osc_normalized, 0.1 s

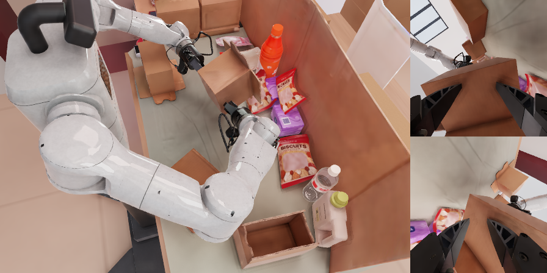R 437 63 177, 1 84 -54, -66 41 63, 38. L 384 199 198, 29 -95 -10, 50 24 -83, 83. Camera 159 -496 993, 15 49 -86, 96 -28 0

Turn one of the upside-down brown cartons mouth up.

[0.002, -0.001, -0.011, 0.003, -0.008, 0.006, 0.12, 0.004, 0.002, -0.008, 0.014, -0.026, -0.015, -0.83]
